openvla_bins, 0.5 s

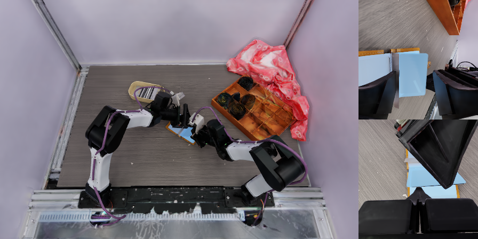R 61 79 1025, -68 -20 71, 61 -69 39, 0. L 52 27 1042, 87 12 48, 49 -11 -87, 66. Camera 966, -2 -49 -87

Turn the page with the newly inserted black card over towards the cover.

128 128 128 128 127 129 0 127 128 128 128 127 128 185
